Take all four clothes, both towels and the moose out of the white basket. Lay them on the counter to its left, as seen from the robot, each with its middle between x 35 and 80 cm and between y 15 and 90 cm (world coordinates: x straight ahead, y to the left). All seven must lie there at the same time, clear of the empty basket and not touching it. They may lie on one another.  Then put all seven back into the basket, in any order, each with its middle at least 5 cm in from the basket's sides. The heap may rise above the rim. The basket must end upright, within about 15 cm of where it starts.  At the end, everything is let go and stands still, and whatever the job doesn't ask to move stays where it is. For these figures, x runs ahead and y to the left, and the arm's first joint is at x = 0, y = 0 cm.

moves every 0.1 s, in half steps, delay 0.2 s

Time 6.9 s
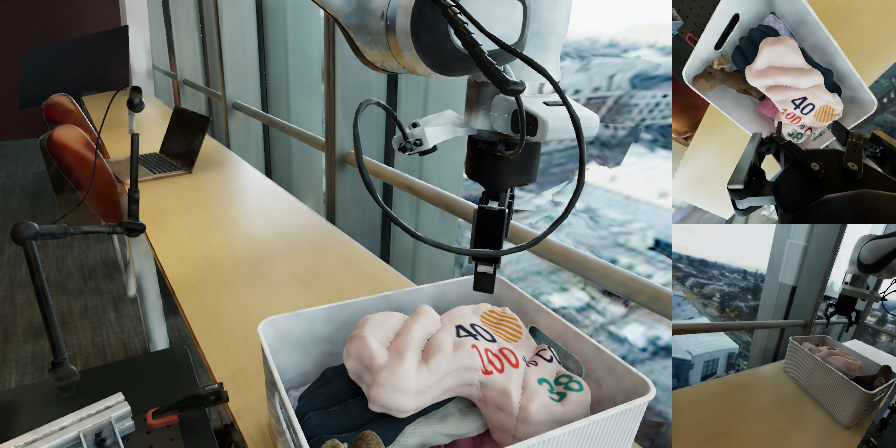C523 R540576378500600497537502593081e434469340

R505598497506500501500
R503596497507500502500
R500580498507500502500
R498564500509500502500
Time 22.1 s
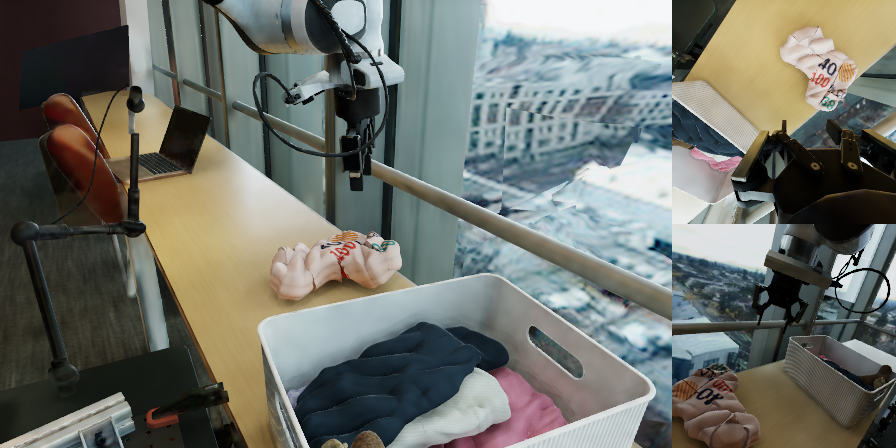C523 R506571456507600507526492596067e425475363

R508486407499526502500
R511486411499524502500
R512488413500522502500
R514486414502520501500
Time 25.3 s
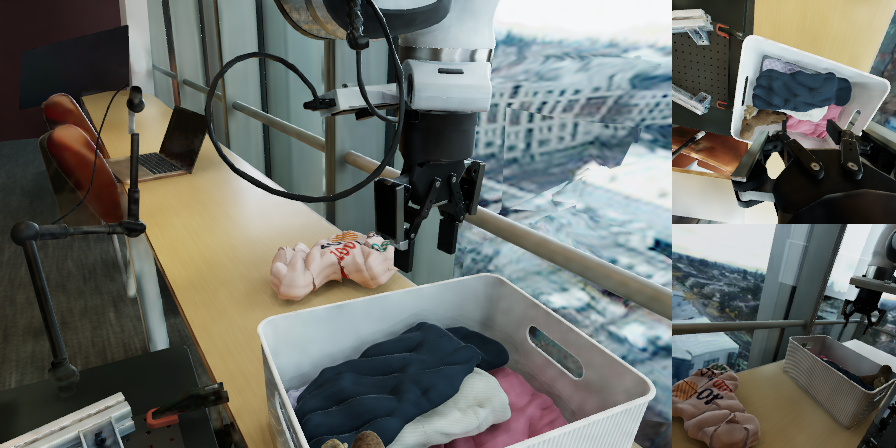C523 R520566374498600500577501564067e416457333

R515486511
R515488509
R515490509
R512494505
R508498500
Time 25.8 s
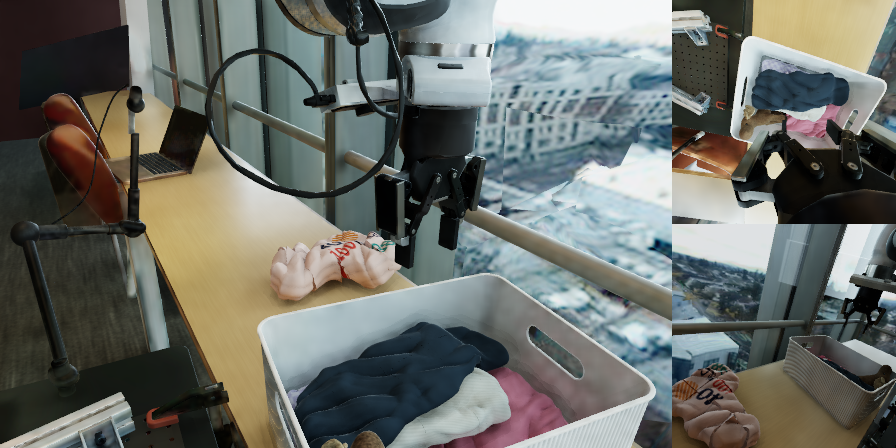C523 R521565375499600500577500564067e416457333

R507502496
R505506495
R503506497
R502506500
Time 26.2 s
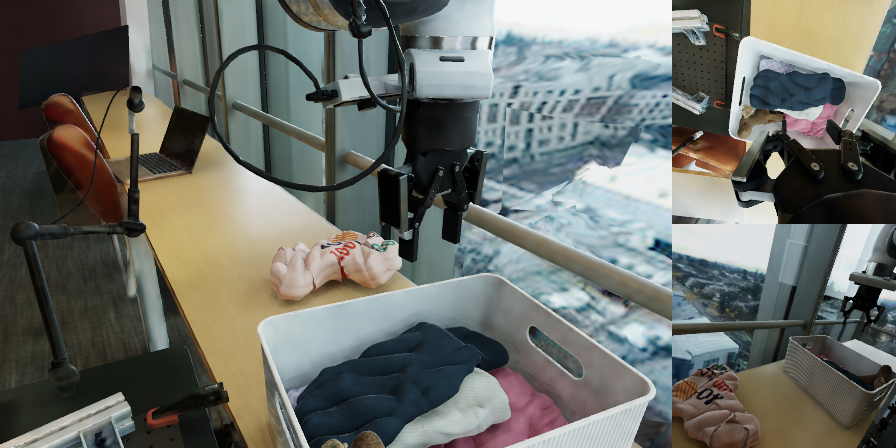C523 R522564375500600500577500564067e416457333

R502504501
R502504501
hold
hold
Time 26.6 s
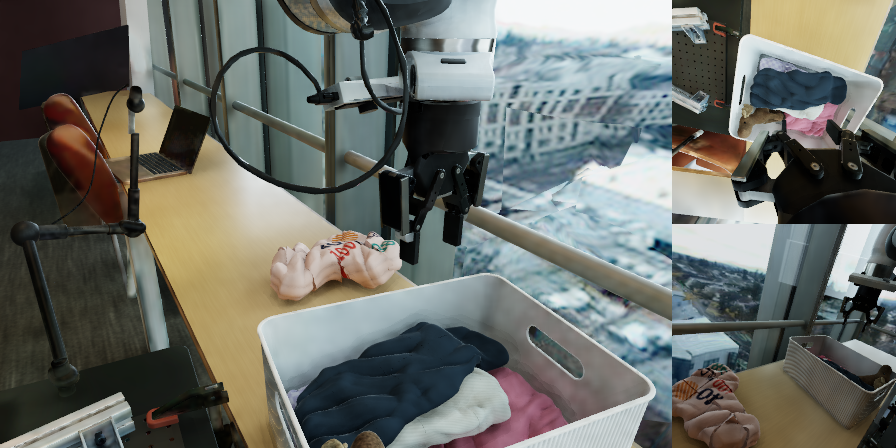C523 R522564375500600499577500564067e417457333

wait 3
R494526508
R490556517
R488582526
R487598532502498500500
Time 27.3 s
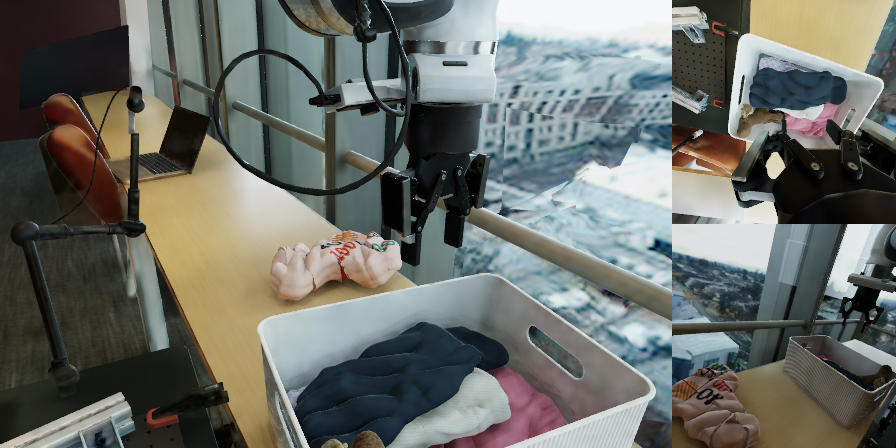C523 R522566375500600499577501564067e418458334

R488606536
R487604538
R488602536505500497500
R488600534505500497500
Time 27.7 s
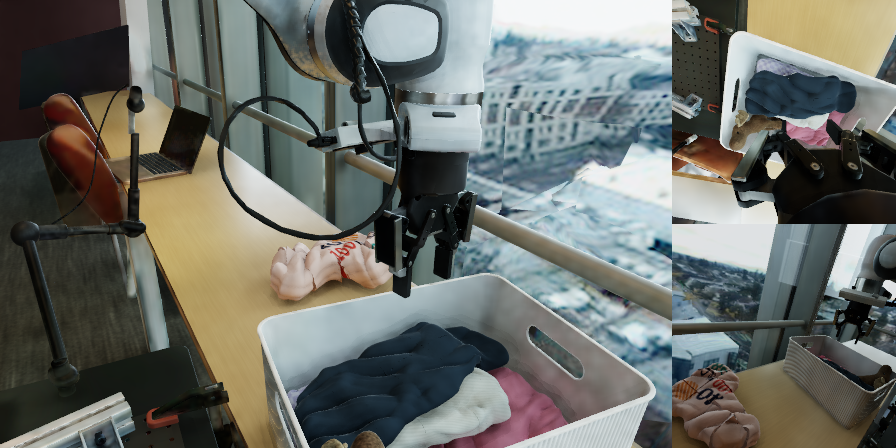C523 R520579378499600497576503565067e422461338

R487598532505500497500
R490598525506500499500
R493600520506502499500
R495578514505502497500
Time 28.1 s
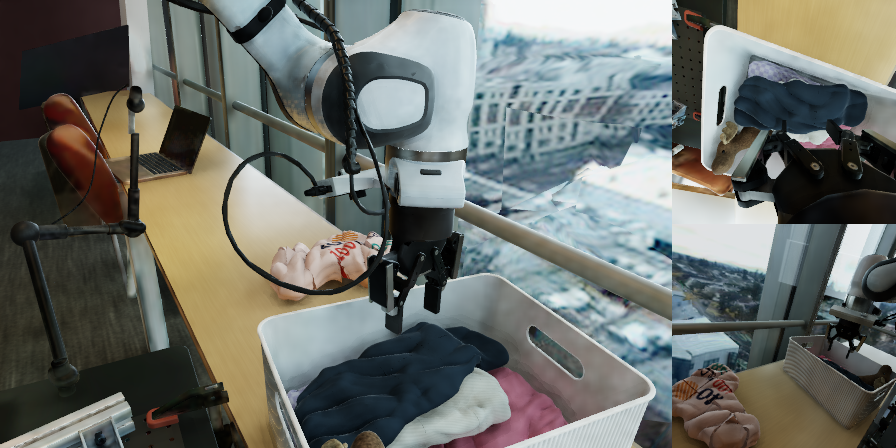C523 R519593382499600497575503566067e427465343

R498562509505502497500
R498548509505500497500
R498536507507500496500
R498532507507500496500
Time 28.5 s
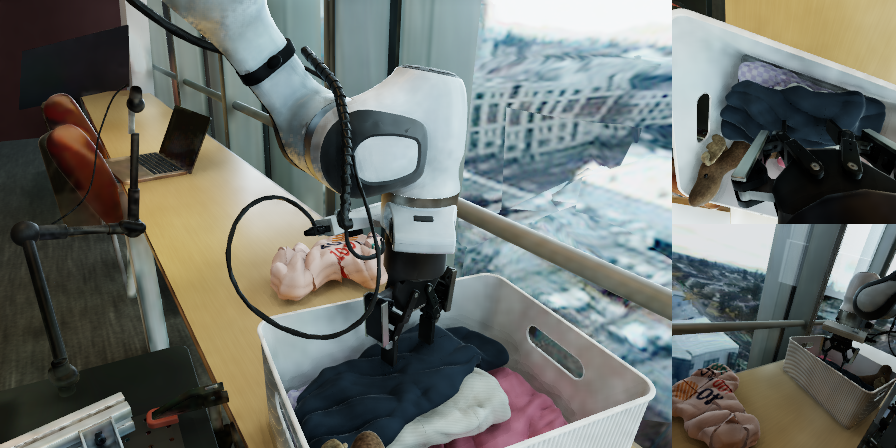C523 R518605383499600497575503566067e432470347

R498528507506500499500
R497526505506500499500
R499516504506500499460
R501510504505498497460
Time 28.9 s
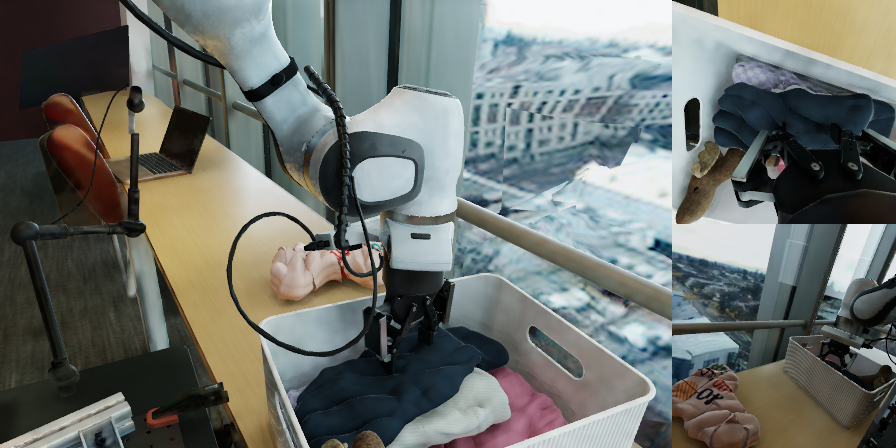C523 R518610384499600497576503565067e434472348

R501504506505498497460
R501502506505498497460
R501500504505498497460
R501500504505498497467
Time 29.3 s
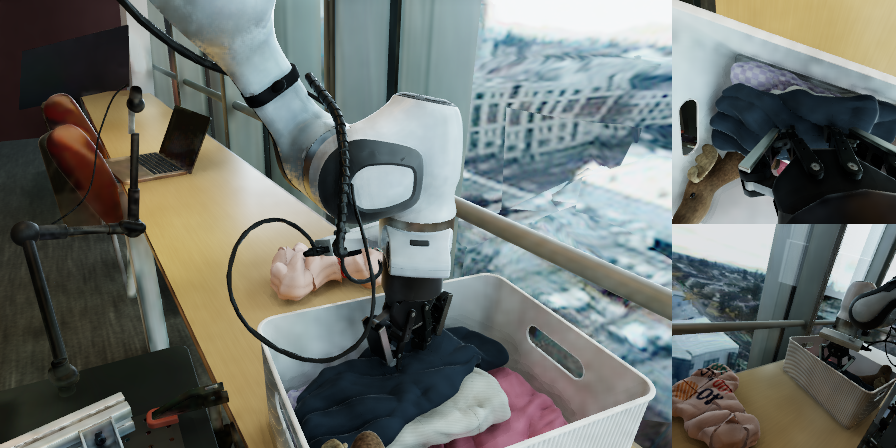C523 R518612384499600497576503565039e434472349

R499502502506498499476
R496502501504498499485
R496502499502500500487
R496500499500500500488
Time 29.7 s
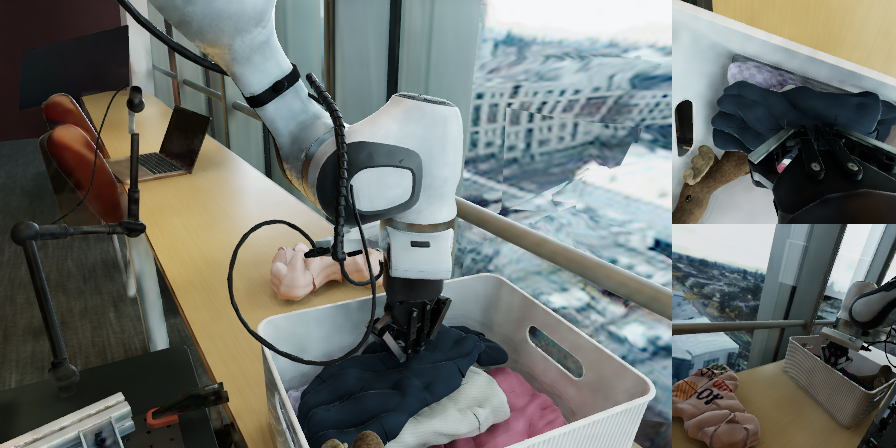C523 R519612385500600499576501565013e434472349

R496500499500500500488
R496498499
R496498499
R496498499
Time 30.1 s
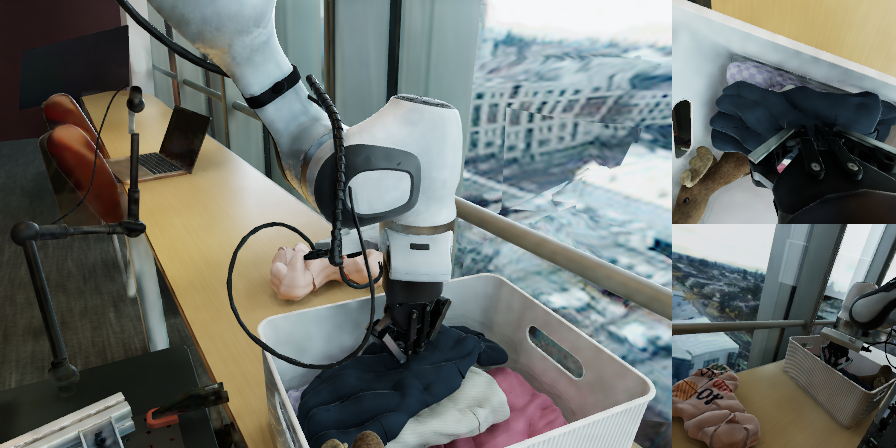C523 R519612385500600500575500566012e434472349

R496498499
R496448499
R496400499
R494352499
R493320498
R493356496
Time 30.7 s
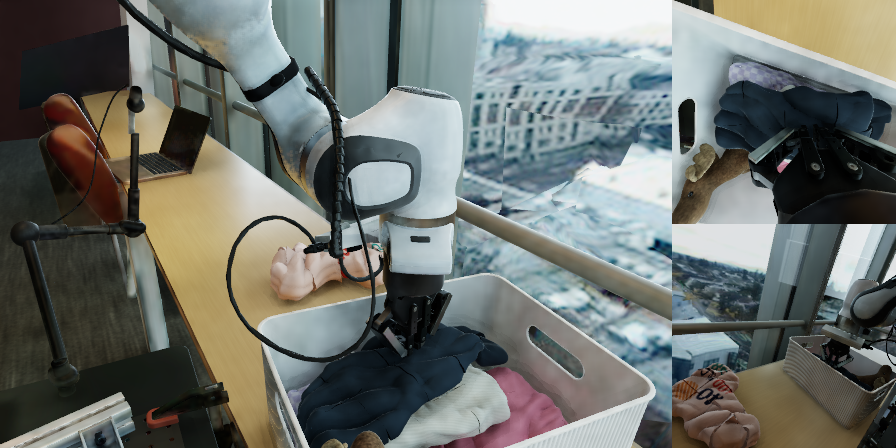C523 R519608385501600500575499566012e432470347

R494354491
R497354488
R501340485494502499490
R507324488494504499490
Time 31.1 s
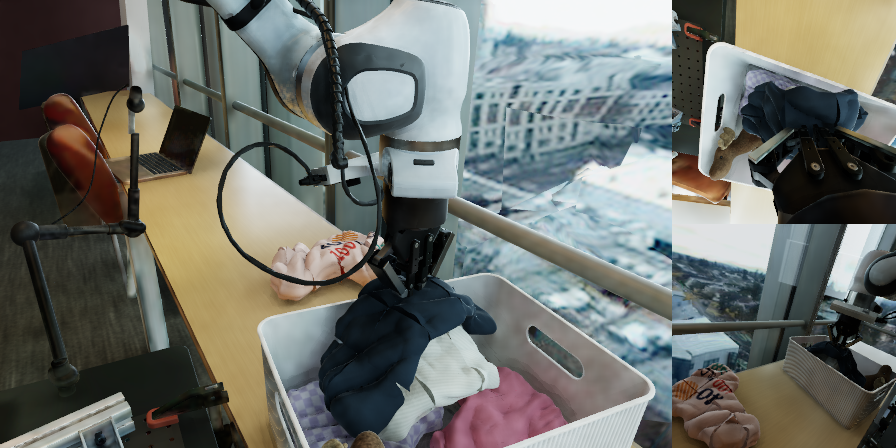C523 R518587386500600503574498567012e423462341

R509330487493504498490
R511344487493506498490
R511370485491506498490
R511388485491506498490
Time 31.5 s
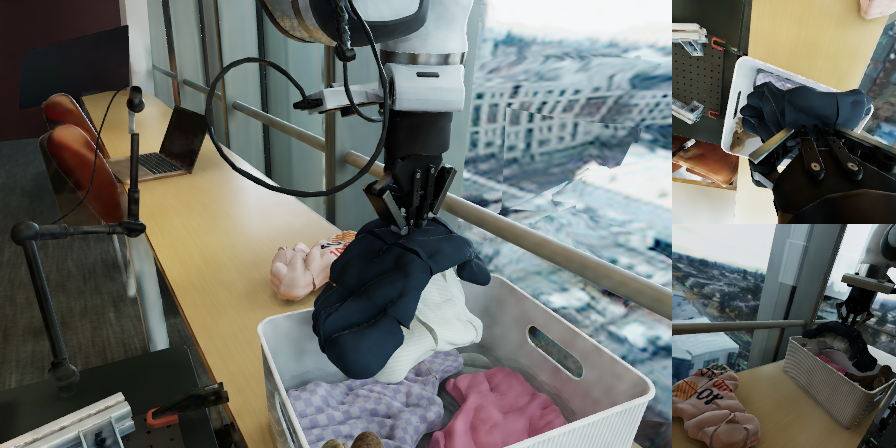C523 R517565386499600503573498568012e416458335

R515424484491506498490
R515450486491508498490
R515472486489508498490
R515480484489508498490
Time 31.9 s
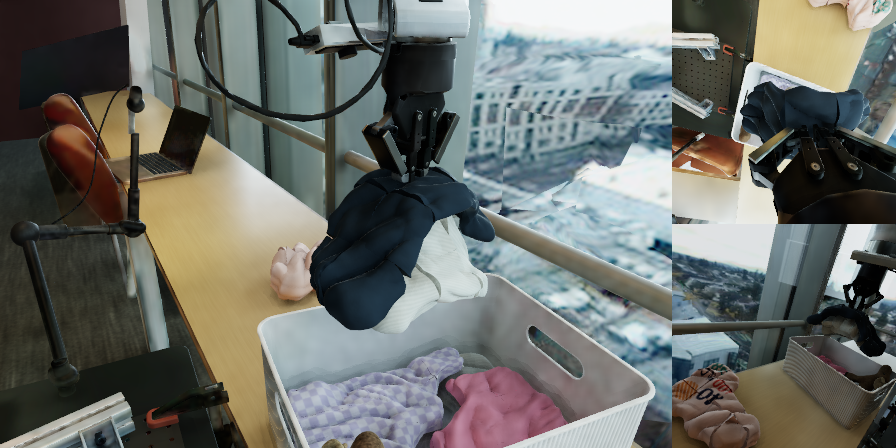C523 R516551386499600504573498568012e412456332

R515482486491506498490
R517482486491506498490
R516484490493506498490
R513488495496504499490
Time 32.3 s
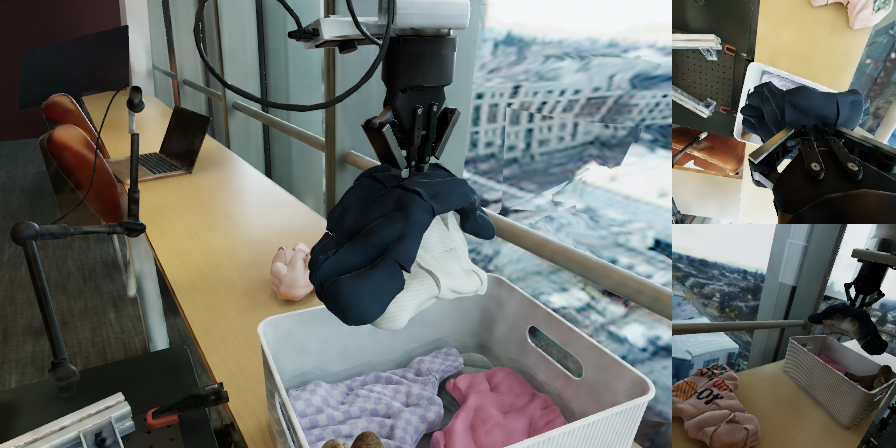C523 R516550386499600502574499567012e412456332

R508496498
R504502501
R502506501
R500504502
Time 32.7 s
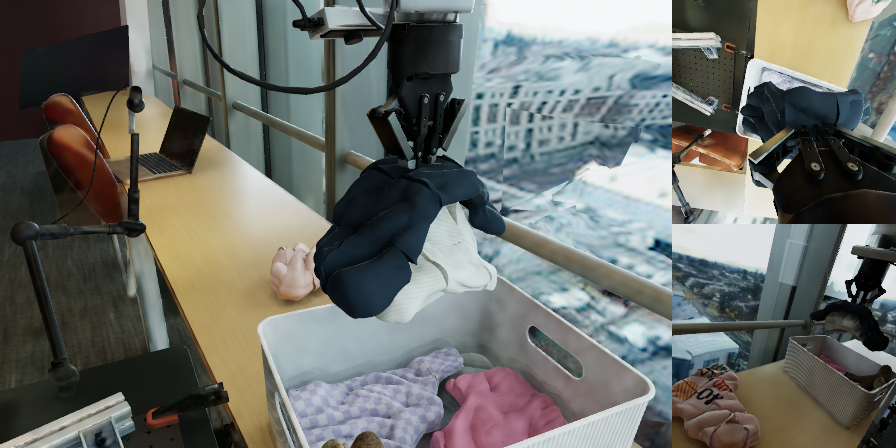C523 R518547384500600500575500566012e412456332

hold
hold
hold
hold
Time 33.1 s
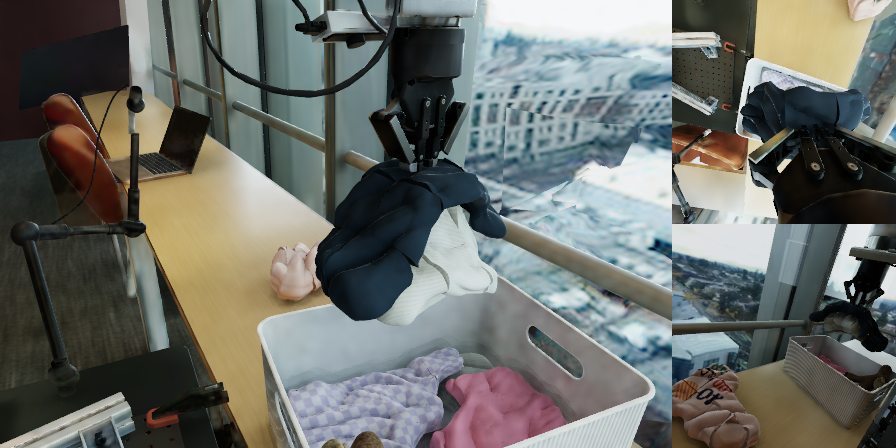C523 R518548385500600500575501566012e413456333

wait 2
R485488522
R471478548
R457470570
R448464583
R444464584
R447466579
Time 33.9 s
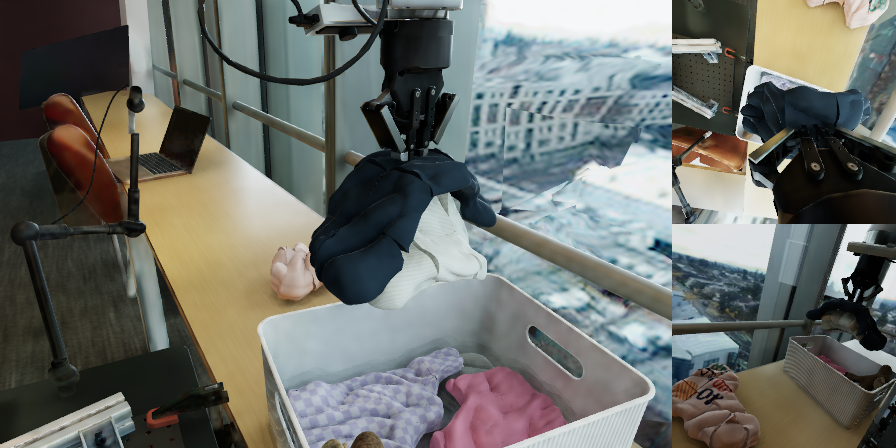C523 R515546391500600500575500566012e412456334

R449474576
R451482578501502498490
R451490578
R450494580503504497490
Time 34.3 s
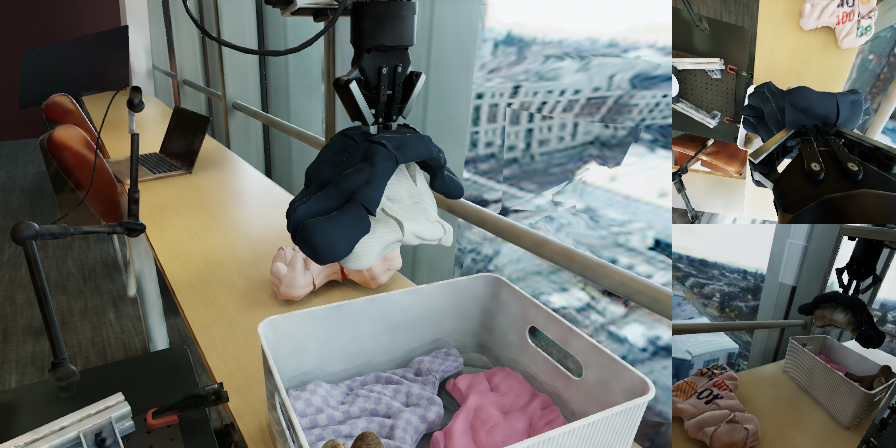C523 R508542404500600500575500566012e410456336

R452498582503504497490
R454498583505504497490
R457500587505504497490
R460502590507504496490
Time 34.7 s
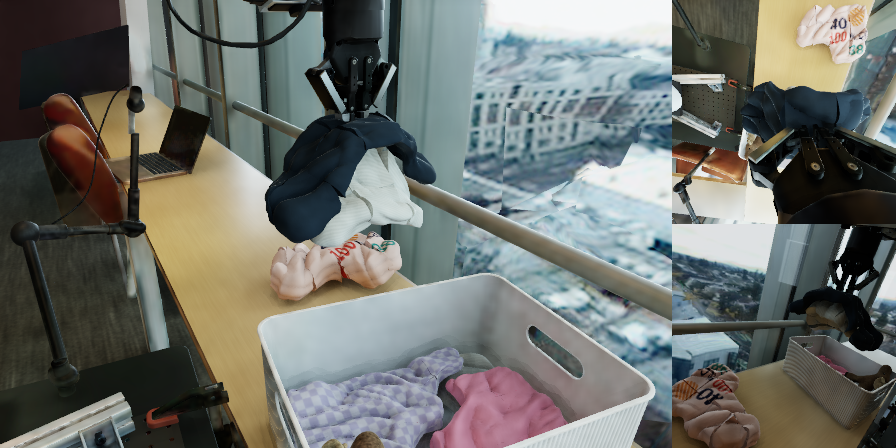C523 R499540416500600501576499565012e409456338

R463506593507504496490
R464508595508504498490
R464508597508504498490
R465508599510504498490
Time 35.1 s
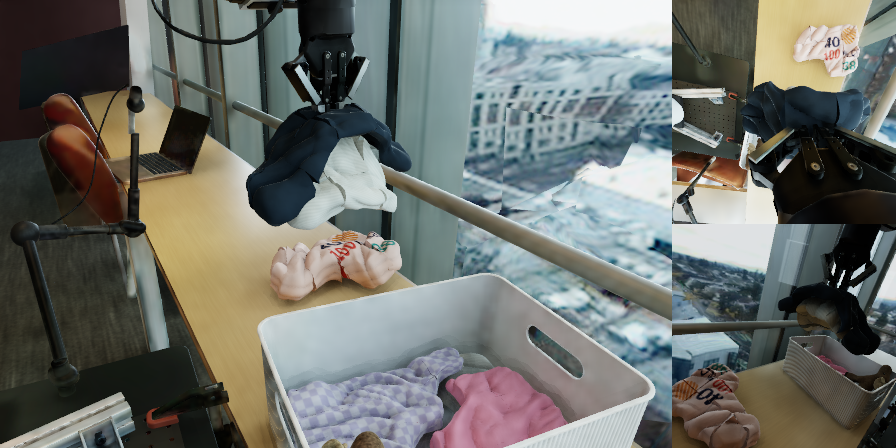C523 R491540428501600503577497564012e408456340

R463506602510504498490
R461506602510504498490
R461506600510504498490
R461506602510504498490
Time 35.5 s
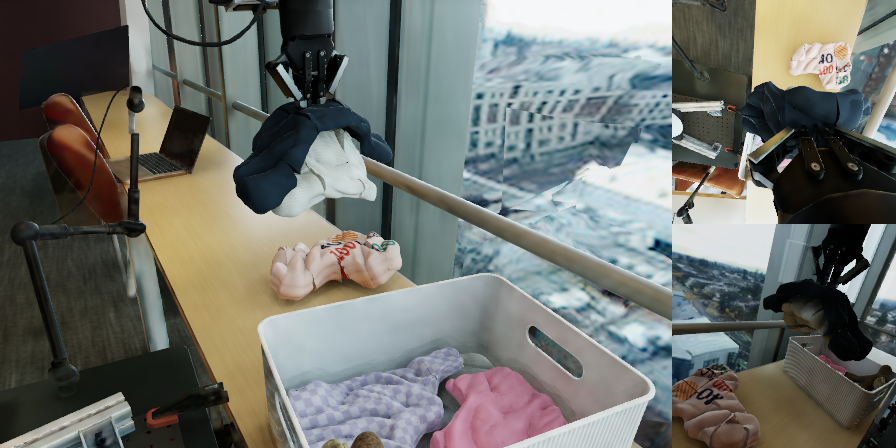C523 R484540441502600505577495563012e408457344

R461506602510504498490
R463506602510504498490
R463506602510504498490
R465506601508504498490
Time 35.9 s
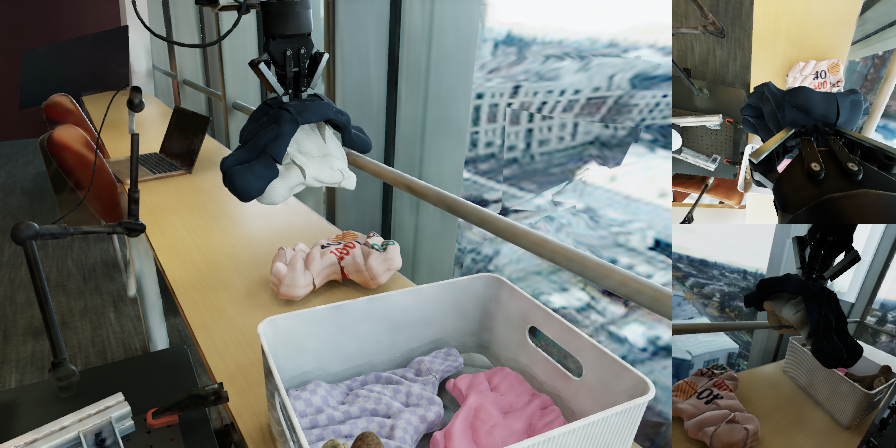C523 R477540454503600508578493562012e408459349

R465508601508504498490
R465508603508504498490
R465508603510504498490
R465508603510504498490
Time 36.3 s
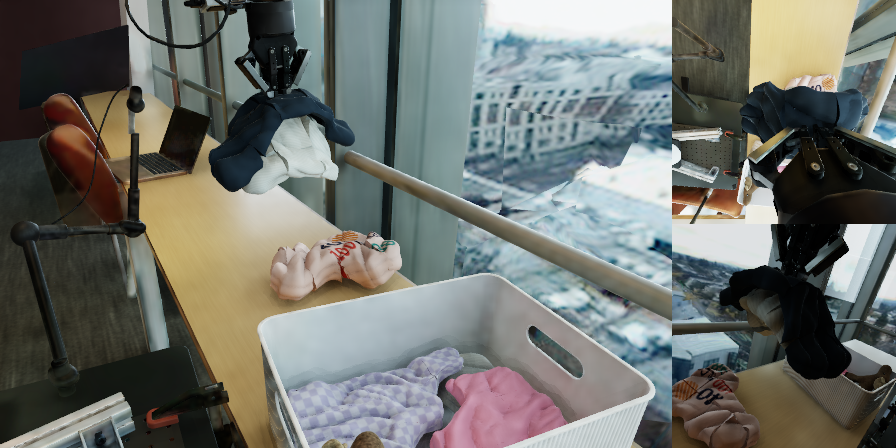C523 R469540466503599510579491561012e409462355

R465514603510504498490
R465520603510504498490
R465524603510504498490
R467538601510504498490
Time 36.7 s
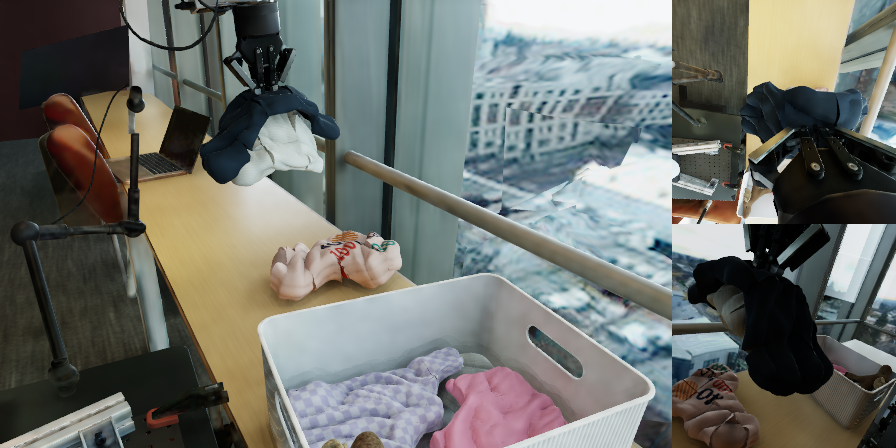C523 R462540479504599513579489560012e409466361

R468548598508504498490
R471556593508504498490
R477568584504504499490
R481578575
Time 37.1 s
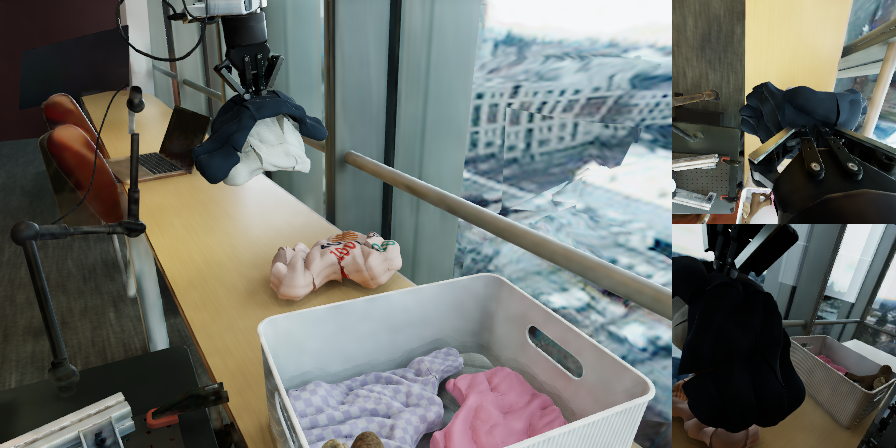C523 R455545491505599515580487559012e409471369

R486584567500502500490
R493592555
R497598548500502502490
R501600539500502502490
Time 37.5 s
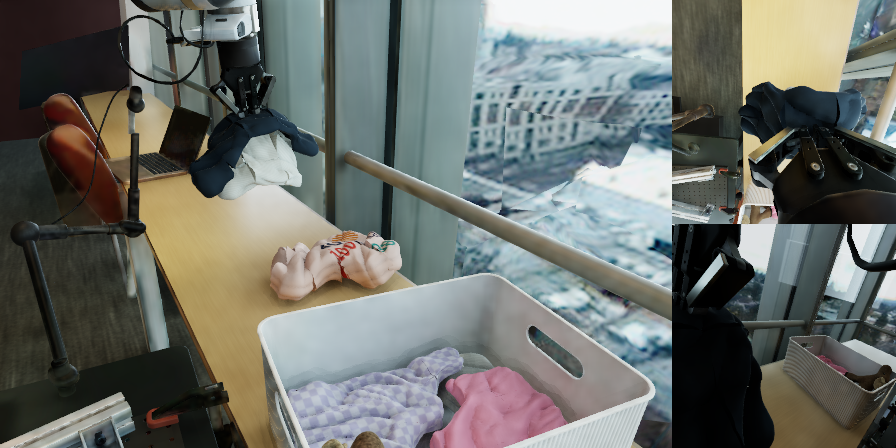C523 R450556499506599513580488559012e409478376

R505600530
R506600525500502502490
R507600519
R506602517499502502490
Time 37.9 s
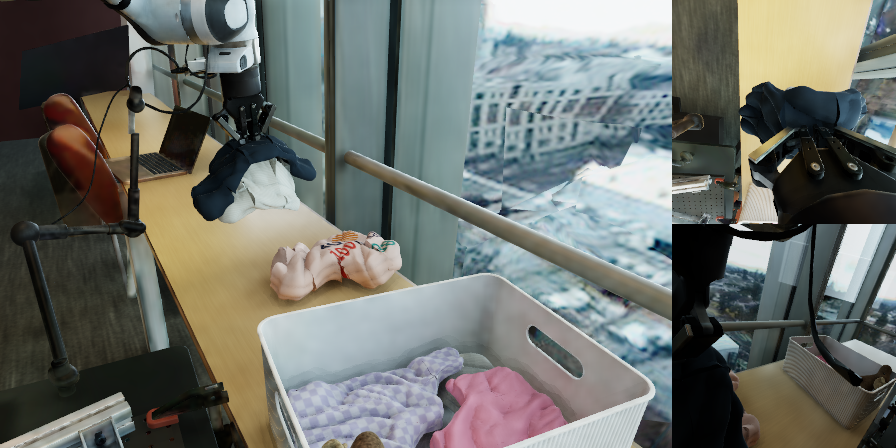C523 R449570503504599511580490559012e410486382

R508602515
R508602515500502500490
R508604515500502500490
R508604515
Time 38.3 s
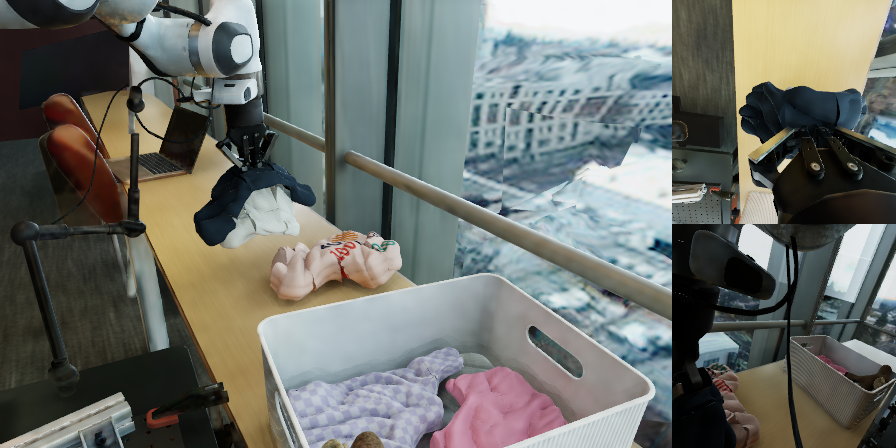C523 R449585503503600508580493559012e412492386

R508604515500502500490
R508604515498502500490
R508604515
R508604517500502502490
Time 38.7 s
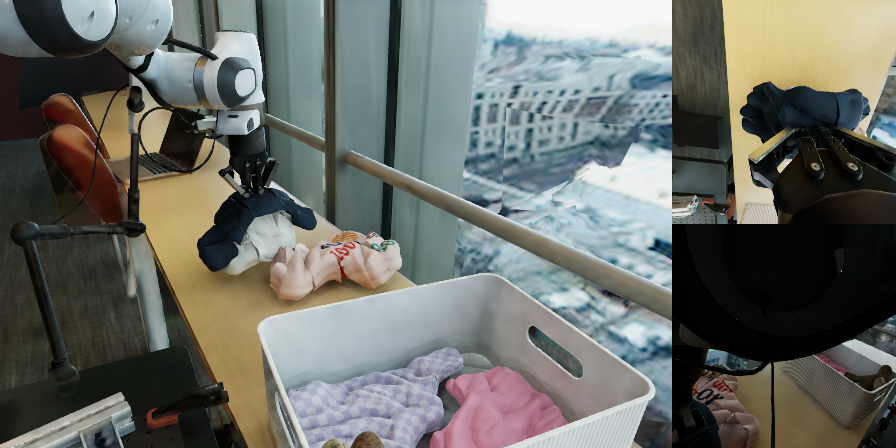C523 R449600503503600505580495559012e413499389

R510602514500502502490
R511596512
R511586512500502502490
R509572512
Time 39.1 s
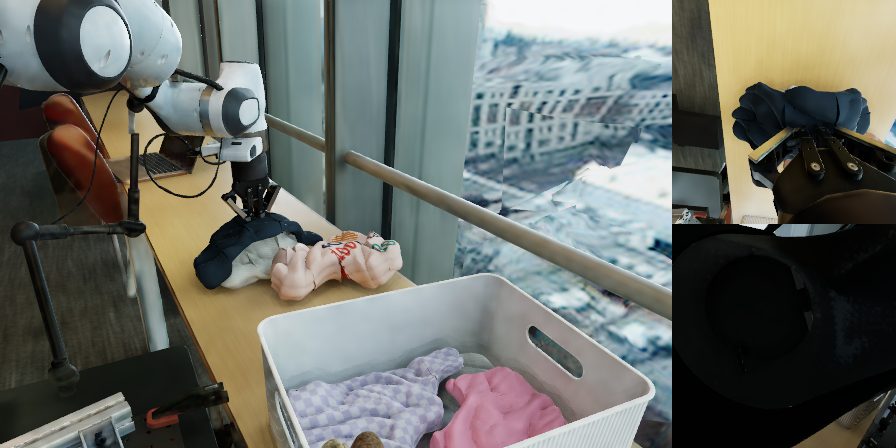C523 R449613503502600502580497560012e413508393

R507560513
R507544511
R506538509
R506534507
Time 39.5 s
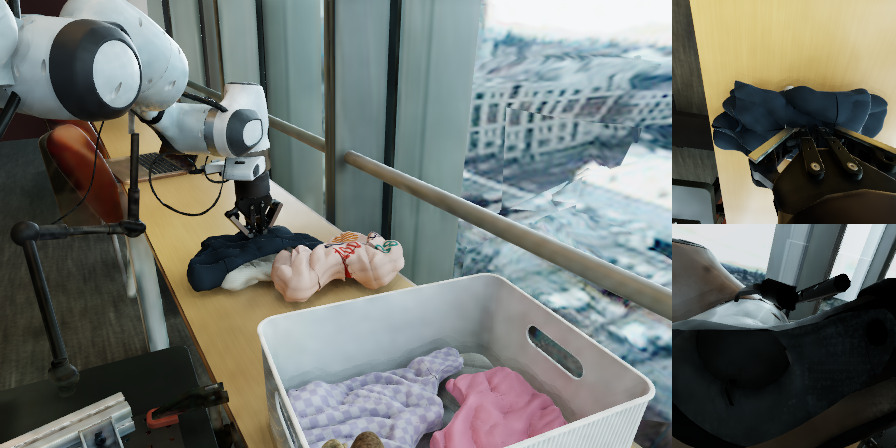C523 R449623504502600501580498560012e414516394

R505536503
R502542501
R502546501
R502550501
